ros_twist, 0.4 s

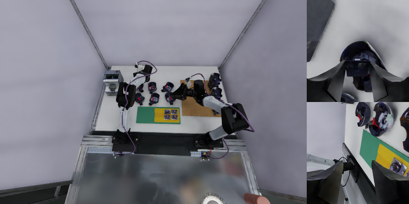R 306 -47 167, 34 88 -33, 12 -39 -91, 51. L 493 261 80, 54 57 -62, 51 -81 -29, 40. Camera -182 57 966, 47 5 -88, 4 -100 -3

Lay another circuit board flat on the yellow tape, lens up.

right_twist: {linear: {x: 0.030, y: -0.018, z: 0.023}, angular: {x: 0.44, y: 0.36, z: -0.20}}
right_gripper: {position: 0.052}
left_twist: {linear: {x: -0.037, y: -0.081, z: 0.098}, angular: {x: -0.38, y: -0.31, z: -0.48}}
left_gripper: {position: 0.028}
